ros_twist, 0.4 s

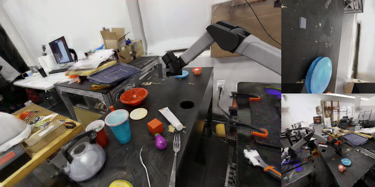R 530 -330 69, 37 -81 -46, 13 -45 89, 21. Camera 229 544 439, 55 -69 -47, -83 -51 -22

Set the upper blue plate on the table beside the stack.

twist: {linear: {x: 0.000, y: -0.001, z: 0.003}, angular: {x: 0.00, y: 0.01, z: 0.00}}
gripper: {position: 0.021}
